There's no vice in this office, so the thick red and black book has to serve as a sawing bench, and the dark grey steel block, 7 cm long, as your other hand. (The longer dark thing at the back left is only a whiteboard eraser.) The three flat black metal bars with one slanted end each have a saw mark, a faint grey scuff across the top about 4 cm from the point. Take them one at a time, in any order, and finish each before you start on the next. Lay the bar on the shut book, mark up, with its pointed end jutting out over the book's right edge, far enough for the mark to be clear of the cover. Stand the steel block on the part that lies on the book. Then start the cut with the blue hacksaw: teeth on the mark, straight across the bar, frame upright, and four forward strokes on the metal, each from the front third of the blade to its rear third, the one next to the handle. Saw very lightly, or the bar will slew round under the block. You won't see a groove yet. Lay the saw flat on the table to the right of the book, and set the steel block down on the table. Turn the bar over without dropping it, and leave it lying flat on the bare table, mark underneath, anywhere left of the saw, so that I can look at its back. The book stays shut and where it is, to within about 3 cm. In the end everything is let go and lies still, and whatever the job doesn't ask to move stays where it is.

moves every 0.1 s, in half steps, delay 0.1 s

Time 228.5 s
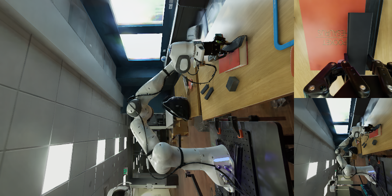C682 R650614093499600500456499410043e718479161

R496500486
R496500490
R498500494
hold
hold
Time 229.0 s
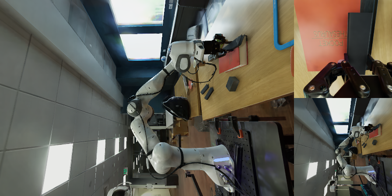C682 R650614091499600499455498411043e718480160

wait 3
R500508502
R500518500
R500518500500500498519
R500516500500500498519
R500510498500500500519
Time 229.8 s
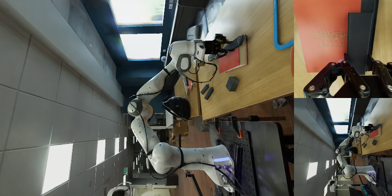C682 R650615091499600499454499411049e718481160

R500510500500500500513
R500506498
R500504498
R500504498
hold
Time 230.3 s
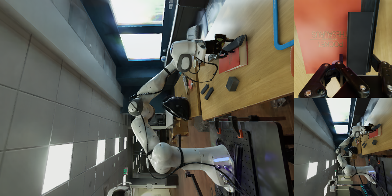C682 R650616091499600499454499411062e717481160

hold
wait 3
R504460504500496500500
R508422508
R529412527500482500508
R552414550502470500508
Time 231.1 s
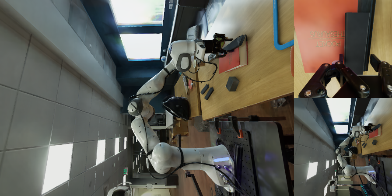C682 R649612089498600498455497411063e718478161

R578438578504458498514
R589460595506452498508
R573476588504460500506
R573482588504458500506
R573484588502456502506
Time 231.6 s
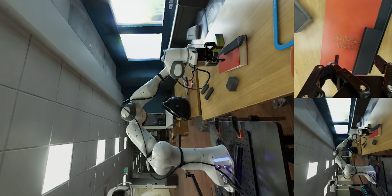C682 R661606098500600499477499403078e722468167

R562482578502460502505
R568482580502458500500
R575480584502454500500
R564482574502460500500
R568482580502458500500
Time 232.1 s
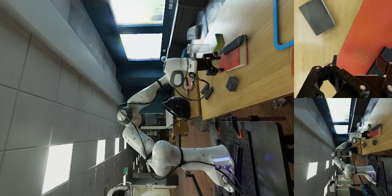C682 R672606108500600500500500400084e725460173

R571482582500454500500
R560482574500460502500
R566482580500458502500
R571482584502454502500
R560484574502460500500
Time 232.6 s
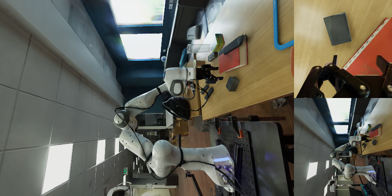C682 R681606117500600500520500402084e726455178

R556504568500464500500
R548526563500466500500
R531554547500474500500
R515566534500482502500
R497570520500490502500
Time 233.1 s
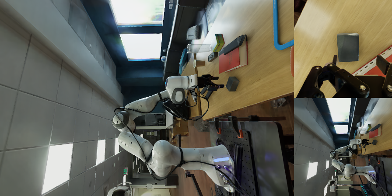C682 R692612126502600500539499408084e725454179

R488562512500492504500
R486554506500494504500
R488546502500494504500
R490540502
R492534504
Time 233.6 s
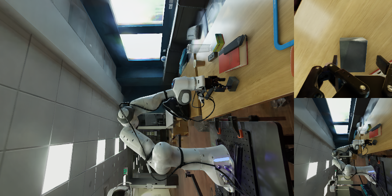C682 R692621127501600501540500408084e723460173

R492528504
R492524506
R492520506
R492512512
R492504516
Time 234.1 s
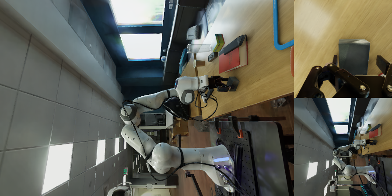C682 R692625126501600501540500408084e722463170

R492500516
R492498514
R494498514
R494498516
R494498516
